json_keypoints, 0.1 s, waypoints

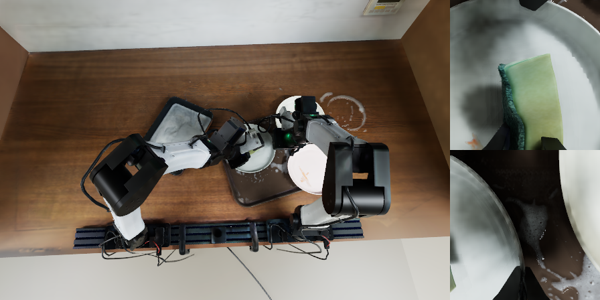R 292 -206 30, 20 33 -92, 11 -94 -32, 3. L 260 -103 31, 23 -55 -80, -93 -36 -2, 18. Camera -44 -24 843, 36 -1 -93, -4 -100 -1
{"right": {"points": [267.6, -245.5, 140.7, 290.7, -195.0, 33.7, 293.1, -216.4, 26.6]}, "left": {"points": [233.0, -36.5, 126.9, 242.7, -109.6, 30.3, 278.0, -95.9, 30.9]}}

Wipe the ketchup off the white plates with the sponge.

{"right": {"points": [267.1, -245.1, 141.6, 290.6, -195.7, 34.3, 292.7, -214.6, 27.9]}, "left": {"points": [256.0, -19.4, 128.7, 266.0, -90.2, 31.1, 295.4, -79.1, 31.1]}}
